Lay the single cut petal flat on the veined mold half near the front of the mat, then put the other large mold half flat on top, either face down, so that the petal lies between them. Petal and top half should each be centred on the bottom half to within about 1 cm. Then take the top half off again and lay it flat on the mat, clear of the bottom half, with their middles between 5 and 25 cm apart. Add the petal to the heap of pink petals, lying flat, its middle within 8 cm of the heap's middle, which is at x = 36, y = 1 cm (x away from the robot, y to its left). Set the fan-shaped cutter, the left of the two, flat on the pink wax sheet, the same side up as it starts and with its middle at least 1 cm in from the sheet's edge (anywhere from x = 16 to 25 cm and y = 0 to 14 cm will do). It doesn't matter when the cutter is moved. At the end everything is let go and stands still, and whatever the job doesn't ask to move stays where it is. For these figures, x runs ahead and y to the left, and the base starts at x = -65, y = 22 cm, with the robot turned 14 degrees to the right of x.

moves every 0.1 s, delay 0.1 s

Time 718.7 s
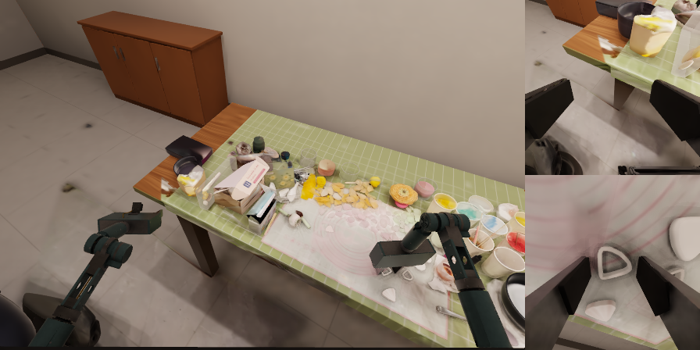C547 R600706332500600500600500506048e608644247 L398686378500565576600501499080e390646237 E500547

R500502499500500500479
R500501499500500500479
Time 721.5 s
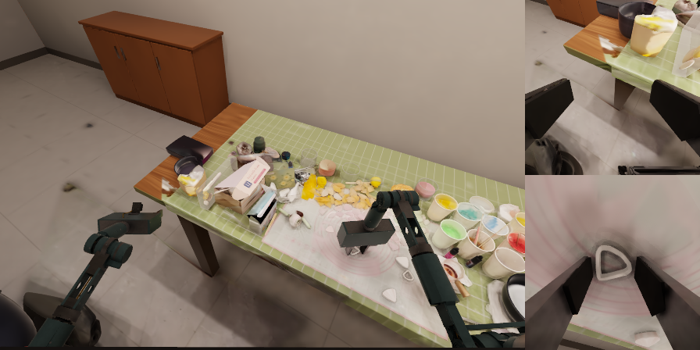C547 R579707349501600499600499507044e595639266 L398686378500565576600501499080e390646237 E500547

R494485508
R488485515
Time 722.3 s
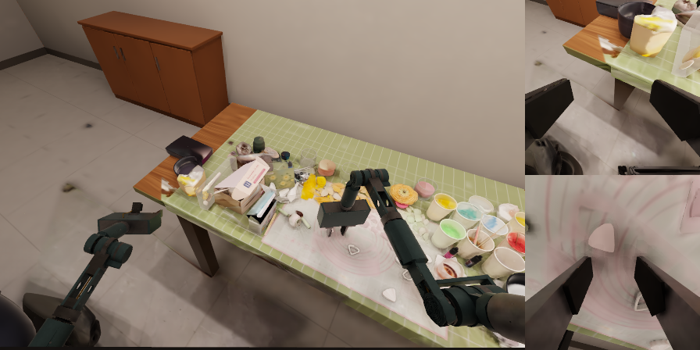C547 R563704367501600499600499509044e583628284 L398686378500565576600501499080e390646237 E500547

R491504510
R497500503
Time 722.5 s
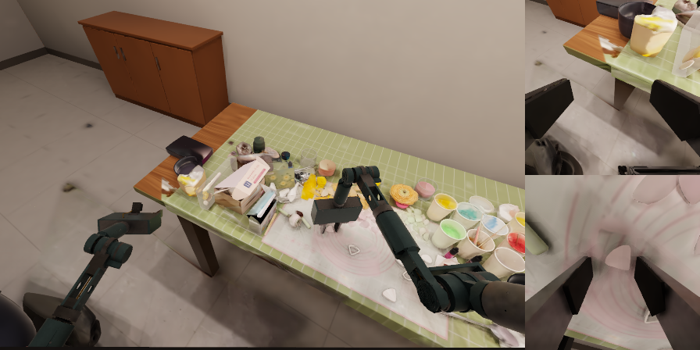C547 R560706370501600499600499509044e581625288 L398686378500565576600501499080e390646237 E500547

hold
hold
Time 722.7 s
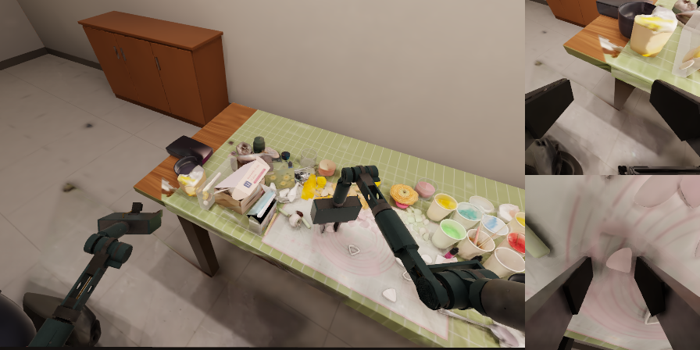C547 R560706371501600499600499509044e581624289 L398686378500565576600501499080e390646237 E500547

hold
R501501500
R502502501
R502502501
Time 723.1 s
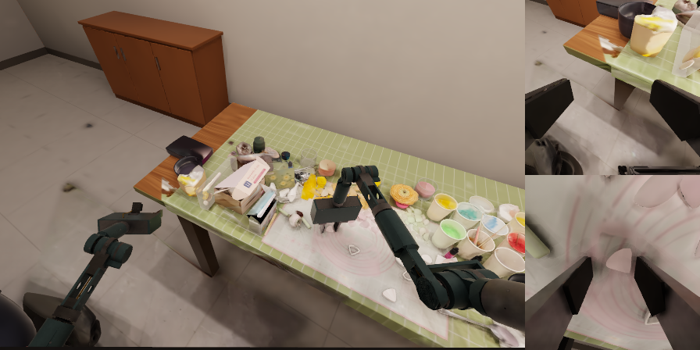C547 R560706371501600499600499509044e581624289 L398686378500565576600501499080e390646237 E500547

R502502501
R502503501
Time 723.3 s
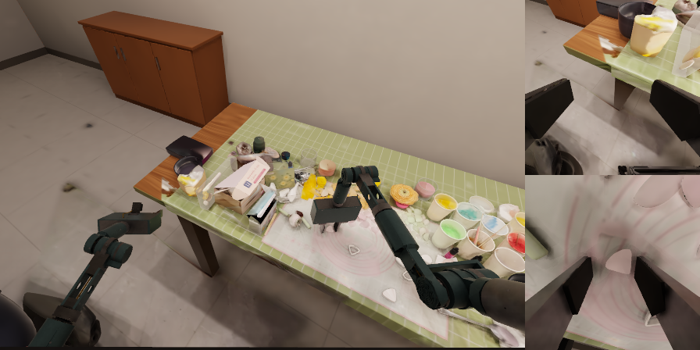C547 R560706371501600499600499509044e581624289 L398686378500565576600501499080e390646237 E500547

R502502501500499500500
R501502501
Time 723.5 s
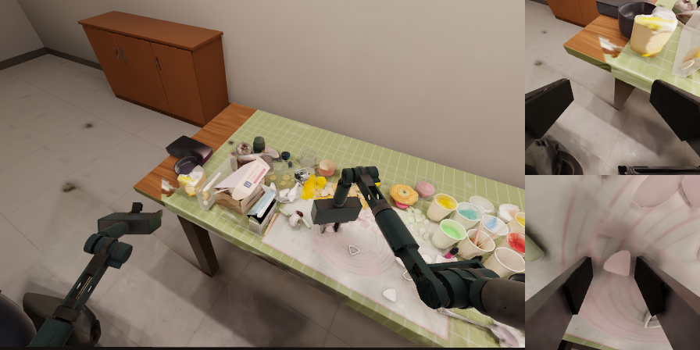C547 R560707371501600499600499509044e581624289 L398686378500565576600501499080e390646237 E500547

R501503500
R500503500
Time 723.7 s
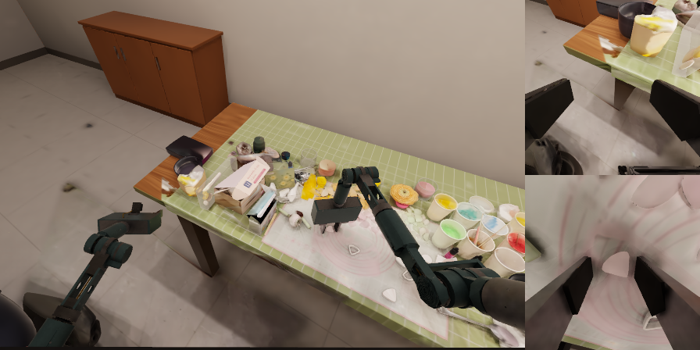C547 R561707371501600499599499510044e581624289 L398686378500565576600501499080e390646237 E500547

R500500500
R500500500
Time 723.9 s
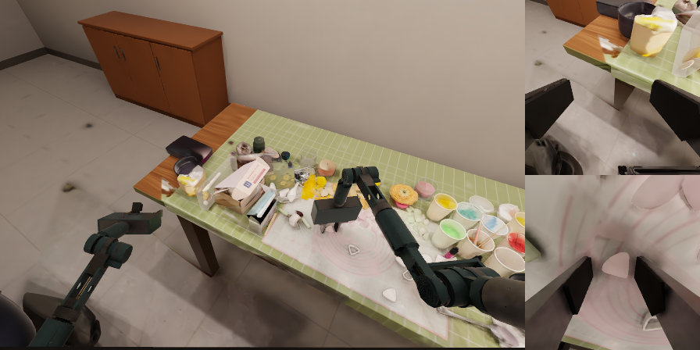C547 R561707372501600499599499510044e581624290 L398686378500565576600501499080e390646237 E500547

hold
hold
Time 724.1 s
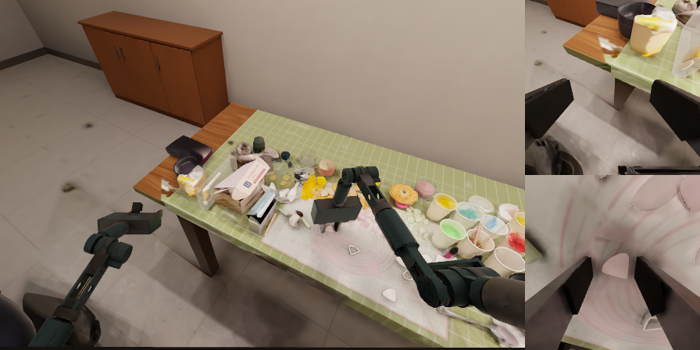C547 R560707372501600499599499510044e581624290 L398686378500565576600501499080e390646237 E500547

hold
R500501500500500500478
R500501500500499500478
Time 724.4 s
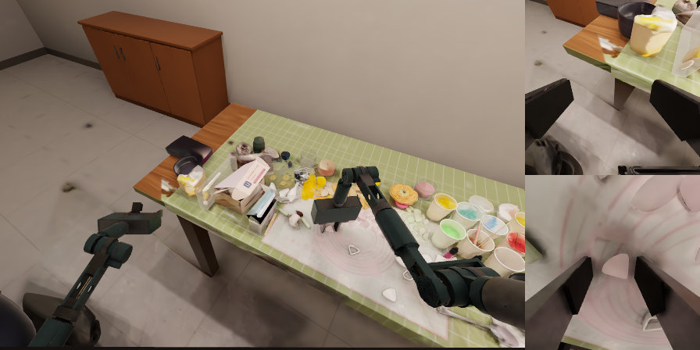C547 R560707372501600499599499510044e581624290 L398686378500565576600501499080e390646237 E500547

R500500500500499500492
hold
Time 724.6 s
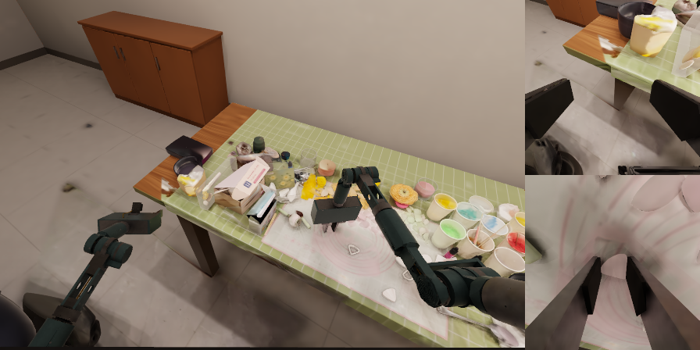C547 R560708372501600499599500510026e581624290 L398686378500565576600501499080e390646237 E500547

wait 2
R500494500500500500507
R500488500
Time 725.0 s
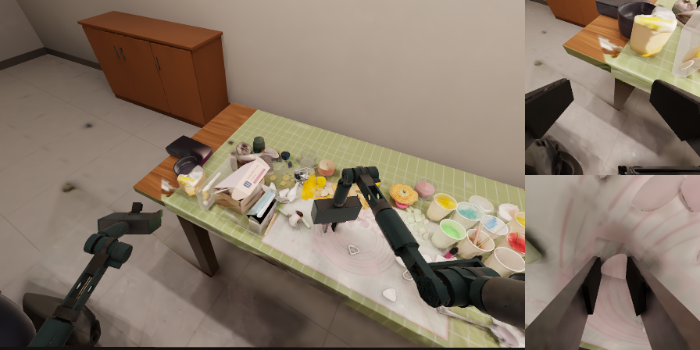C547 R561707372501600499599500510026e581624290 L398686378500565576600501499080e390646237 E500547

R505485492
R511484483500499500500
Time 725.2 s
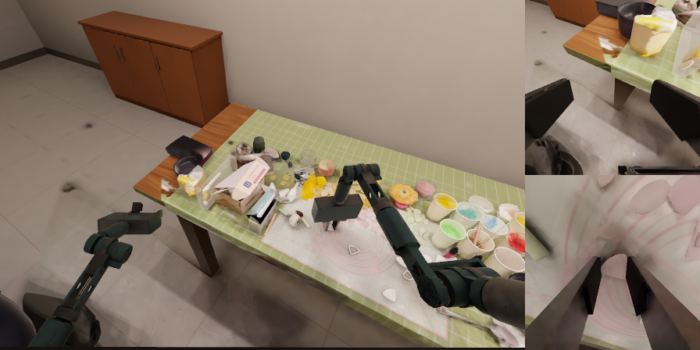C547 R561705372501600499599499510026e581624290 L398686378500565576600501499080e390646237 E500547

R520491468500497500500
R526495459500496500500
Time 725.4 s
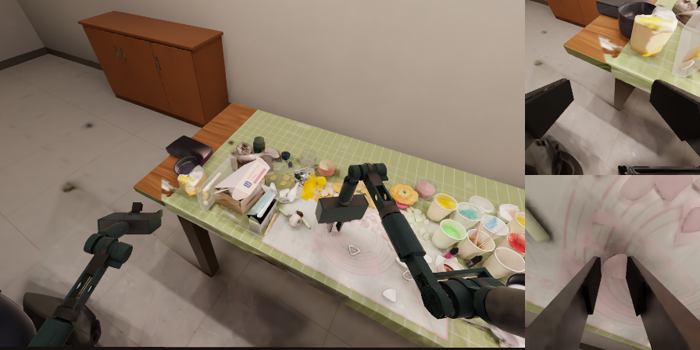C547 R564700367500600499599500512026e584629284 L398686378500565576600501499080e390646237 E500547

R530500452500497500500
R531502451500497500500
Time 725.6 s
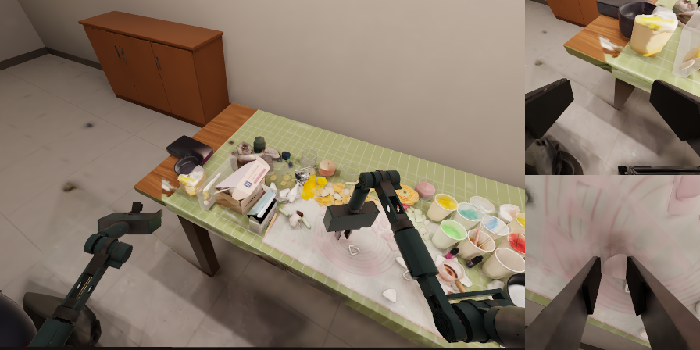C547 R569699358500600499599500514026e590635275 L398686378500565576600501499080e390646237 E500547

R532503449500496500500
R531502450500496499500
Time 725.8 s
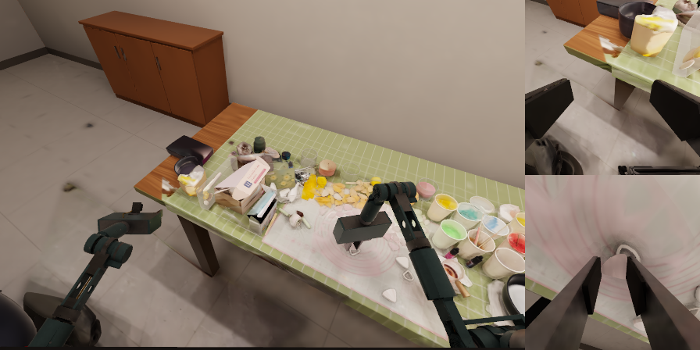C547 R575699347500600500599500517026e595639265 L398686378500565576600501499080e390646237 E500547

R531502450500497499500
R531502450500497500500
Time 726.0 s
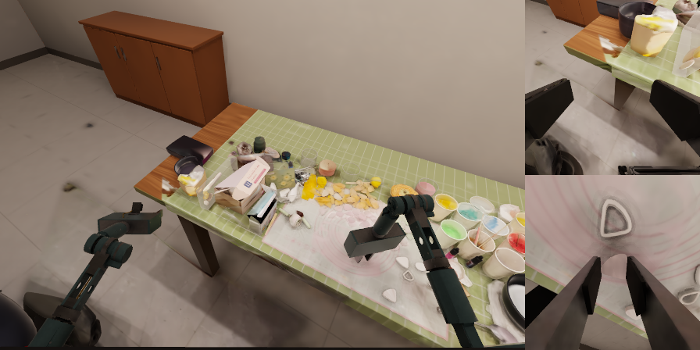C547 R581699337500600500598500520026e601643255 L398686378500565576600501499080e390646237 E500547

R531502451500496500500
R530502453499496499500
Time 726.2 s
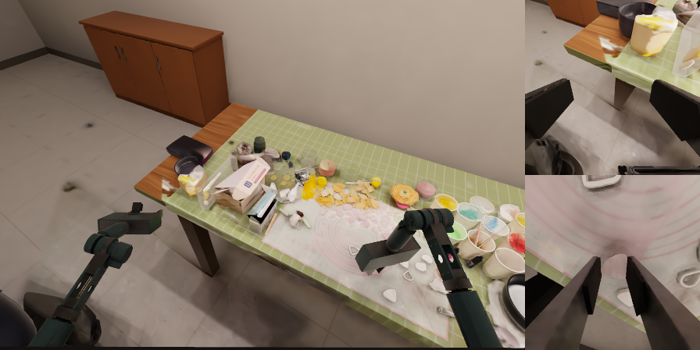C547 R587700327500600500598500522026e607644245 L398686378500565576600501499080e390646237 E500547

R523501463
R516500474500498500500e522496475
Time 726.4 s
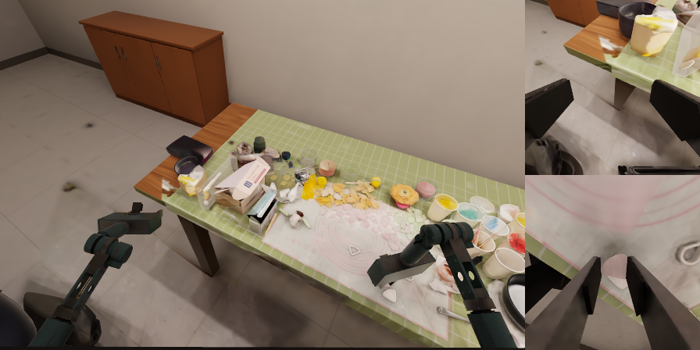C547 R593700318501600499597500524026e612644237 L398686378500565576600501499080e390646237 E500547

R508500487e515497487
R504501495
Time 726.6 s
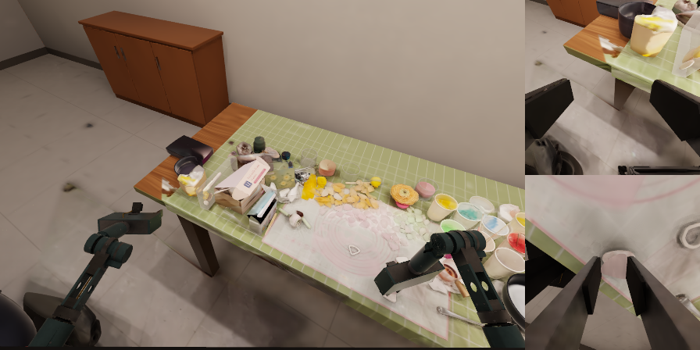C547 R596700313500600499597500526026e616643232 L398686378500565576600501499080e390646237 E500547

hold
hold
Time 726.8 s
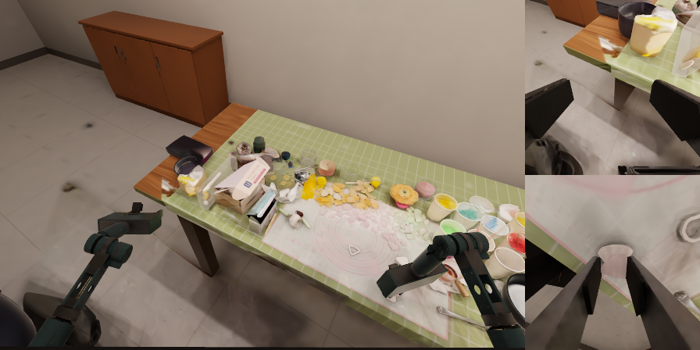C547 R596700312500600499597500526026e617643231 L398686378500565576600501499080e390646237 E500547

R500504502
R501508504
R500510503
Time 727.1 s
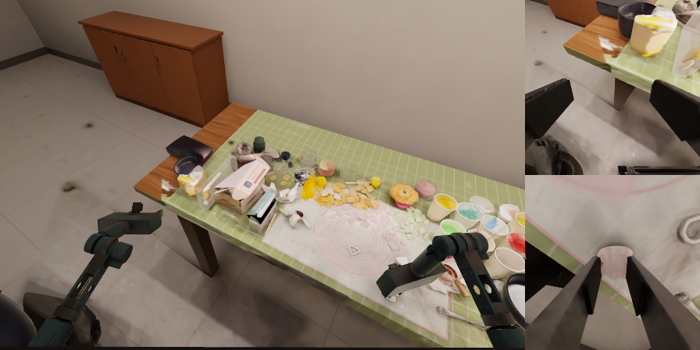C547 R596701313500600499597500526025e617643232 L398686378500565576600501499080e390646237 E500547

R500511502
R500509500
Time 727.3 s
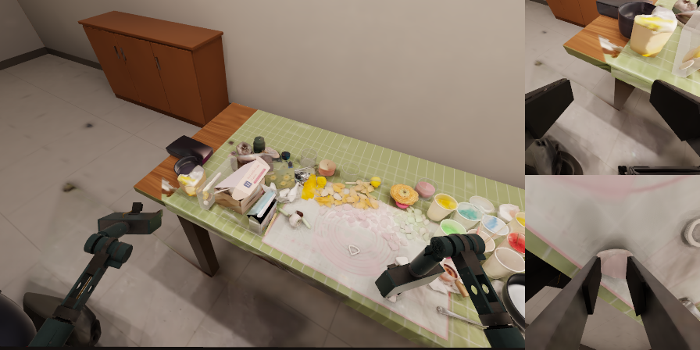C547 R597703313500600499597500526025e617643232 L398686378500565576600501499080e390646237 E500547

R500506500
R500503500500500500514
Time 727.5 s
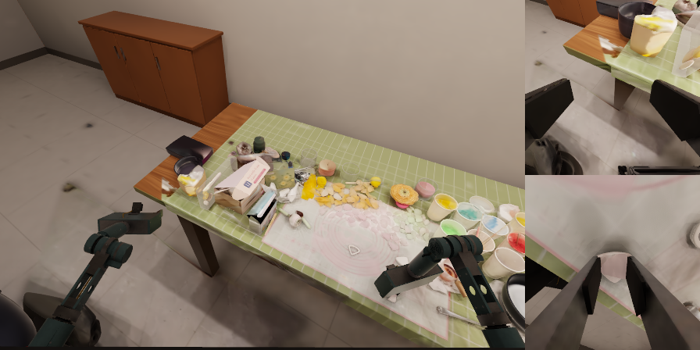C547 R597705314500600499597500526025e616643232 L398686378500565576600501499080e390646237 E500547

R500500500500500500510e507498502
Re507498502
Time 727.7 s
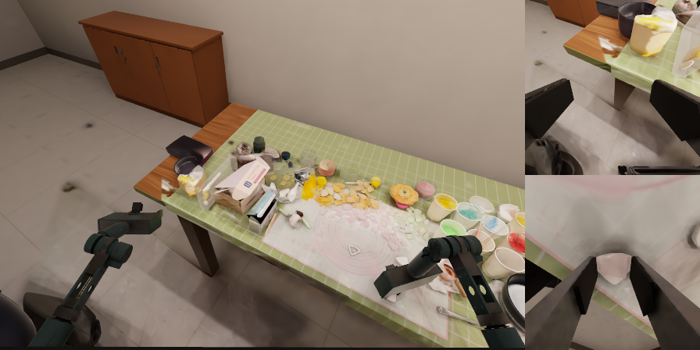C547 R596705314500600499597500526035e617643232 L398686378500565576600501499080e390646237 E500547

hold
hold
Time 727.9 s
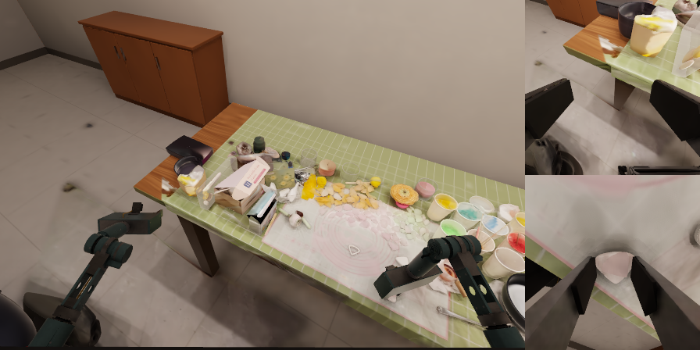C547 R596705313500600499597500526036e618643232 L398686378500565576600501499080e390646237 E500547

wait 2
R499494500
R499488500
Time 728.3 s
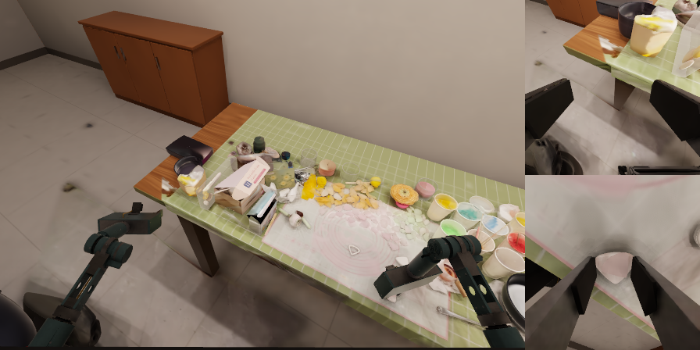C547 R596705313500600499597500526036e618643232 L398686378500565576600501499080e390646237 E500547

R507488509500497500500
R514489518500494500500
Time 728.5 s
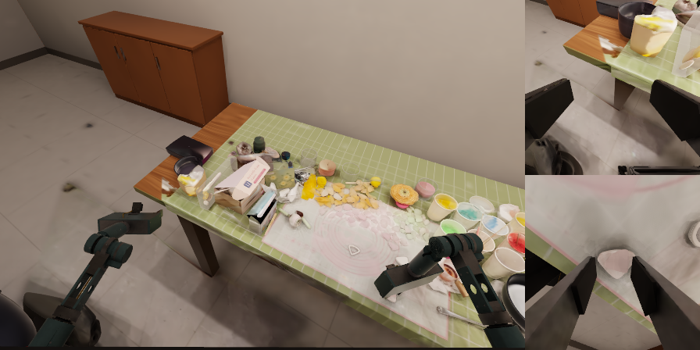C547 R596702314500600499596500527036e618643233 L398686378500565576600501499080e390646237 E500547

R525493532500489499514
R532498542500486499514
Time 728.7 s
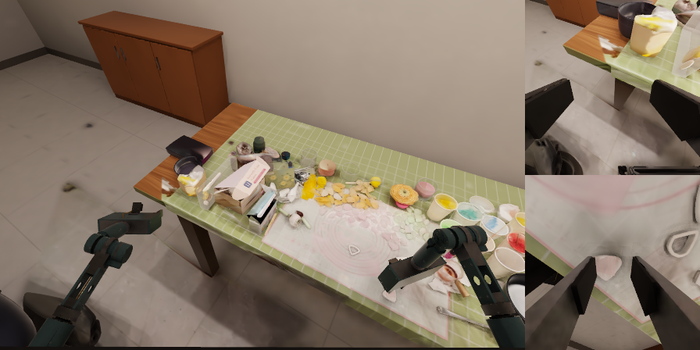C547 R600700318500600499594500533041e621642238 L398686378500565576600501499080e390646237 E500547

R536499547501485500500
R536499546501484500500
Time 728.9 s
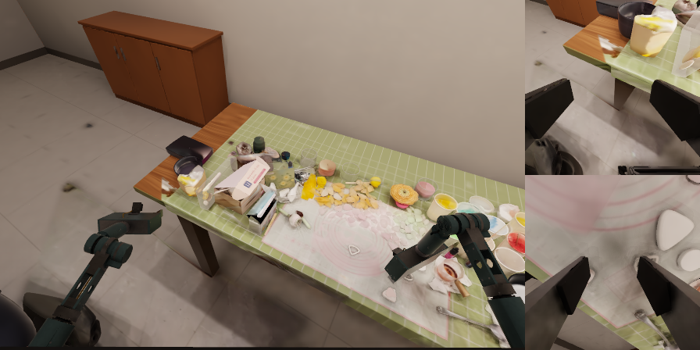C547 R605700325501600499591500540050e624640244 L398686378500565576600501499080e390646237 E500547

R528503535500488500500
R519508525500493500500
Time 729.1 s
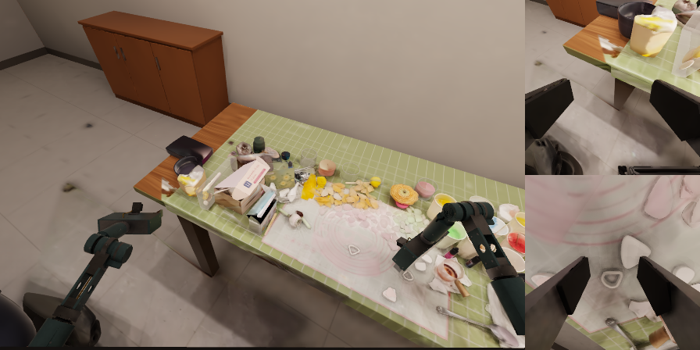C547 R614700337500600499585500553050e628637253 L398686378500565576600501499080e390646237 E500547

R509506512500497500500
R502501503
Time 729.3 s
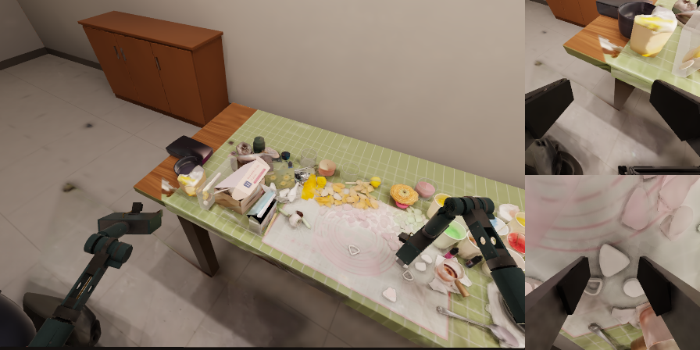C547 R617702340500600499582500557050e629636256 L398686378500565576600501499080e390646237 E500547

hold
hold
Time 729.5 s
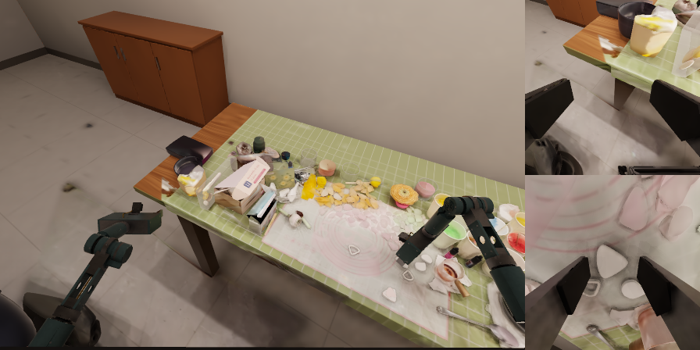C547 R618703341500600499582500557050e629635257 L398686378500565576600501499080e390646237 E500547

R500506499
R500512498500499500500
R501512498
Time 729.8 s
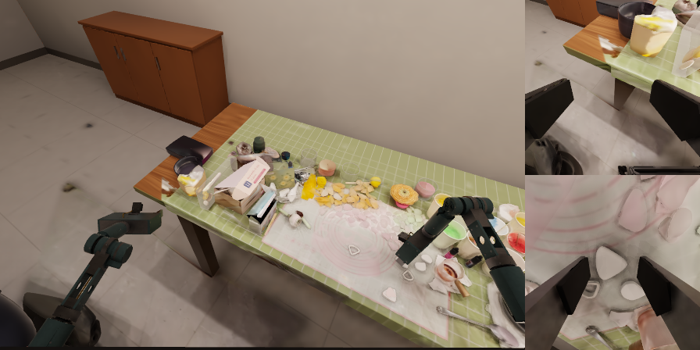C547 R618703341500600500582500557050e629635257 L398686378500565576600501499080e390646237 E500547

R500510499
R500505500500500500480
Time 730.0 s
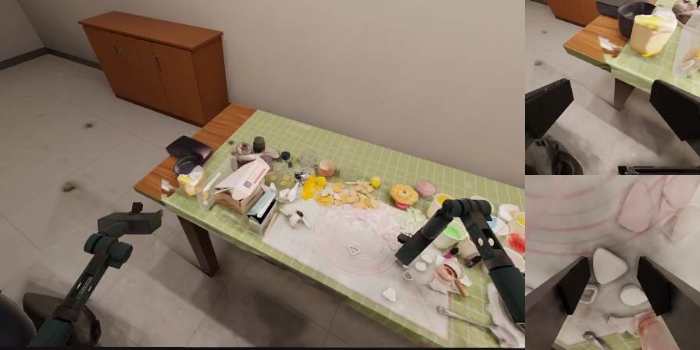C547 R618706341500600500582500558050e629636256 L398686378500565576600501499080e390646237 E500547

R500502499500500500480
R500500500500500500492
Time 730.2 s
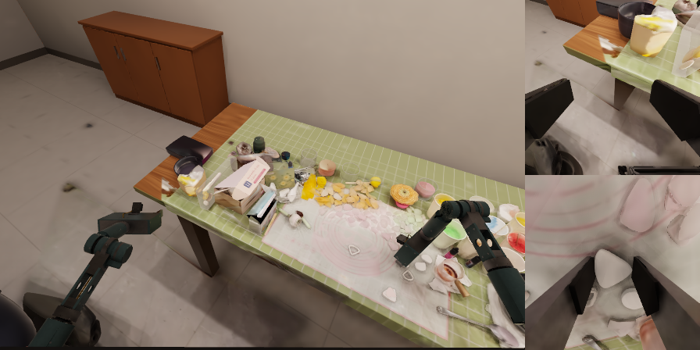C547 R618706341500600500582500558037e629636256 L398686378500565576600501499080e390646237 E500547

R500500500500500500494
R500500500500500500494
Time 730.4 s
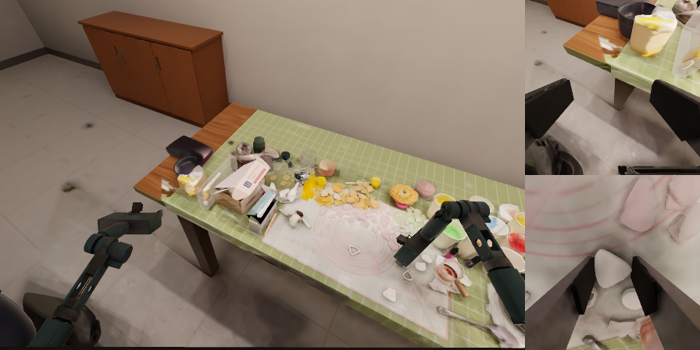C547 R618707341500600500582500558036e629636256 L398686378500565576600501499080e390646237 E500547

R500500500500500500494
R500494500500500500504
R500488500
R494485491
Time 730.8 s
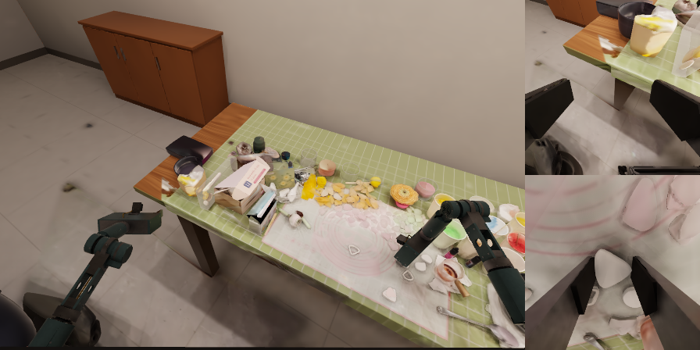C547 R618705340500600499581500558036e629636256 L398686378500565576600501499080e390646237 E500547

R489483482500502500500
R481490468500504500500
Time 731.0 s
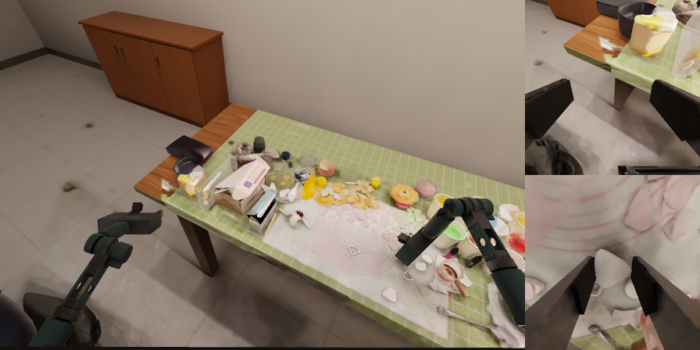C547 R617702340500600500582500558036e630636255 L398686378500565576600501499080e390646237 E500547

R474498458500505500500
R471501452499505500500
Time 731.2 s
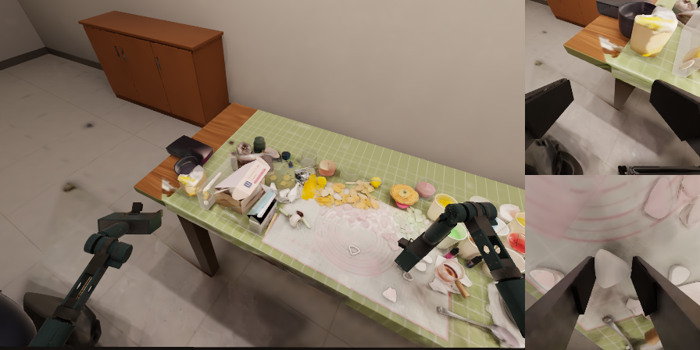C547 R612699331500600500584500554036e630637248 L398686378500565576600501499080e390646237 E500547

R470499452500505500500
R477498462500504500500
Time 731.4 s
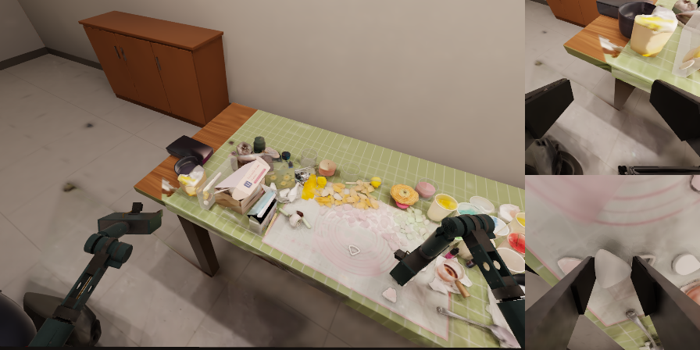C547 R605699321500600500586500551036e628639241 L398686378500565576600501499080e390646237 E500547

R484498472500503500500
R492499487
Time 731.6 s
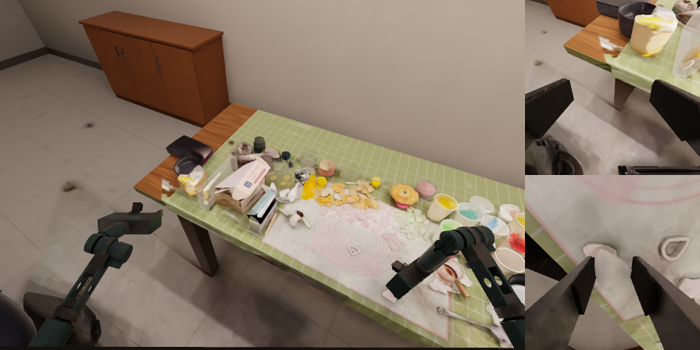C547 R601699315500600499587500549036e627640235 L398686378500565576600501499080e390646237 E500547

R498500496e503499499
Re504498502
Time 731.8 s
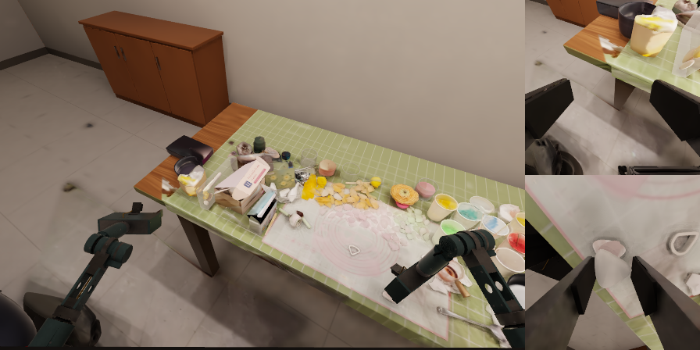C547 R599699312500600500588500548036e627640232 L398686378500565576600501499080e390646237 E500547

hold
hold
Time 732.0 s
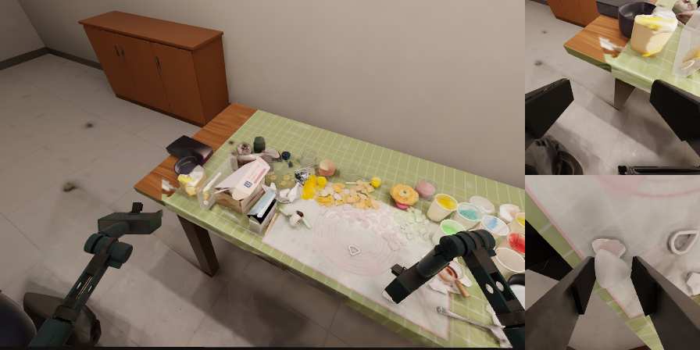C547 R599699312501600500588500548036e627640232 L398686378500565576600501499080e390646237 E500547

hold
R497504505
R494508510
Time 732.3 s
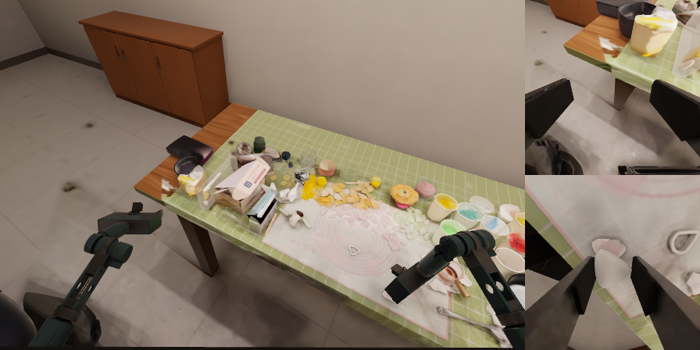C547 R599699312501600500588500548036e627640233 L398686378500565576600501499080e390646237 E500547

R494510509
R496511506
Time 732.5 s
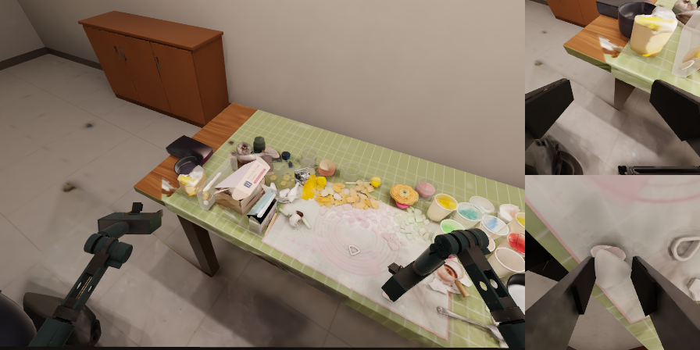C547 R598701314501600500588500548036e626640234 L398686378500565576600501499080e390646237 E500547

R498509503
R499506501
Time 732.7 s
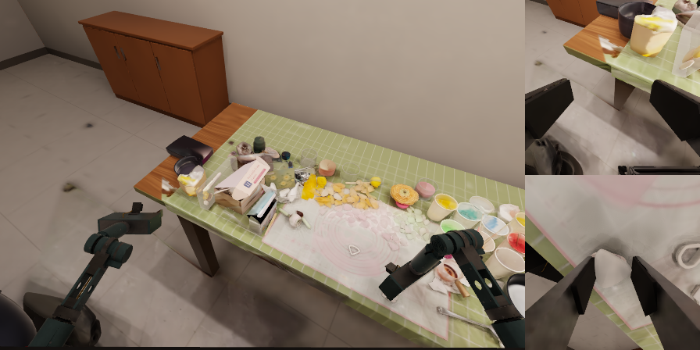C547 R598703315501600500588500547036e625641235 L398686378500565576600501499080e390646237 E500547

R500503500499500500514
R500501499499500500512e505498502
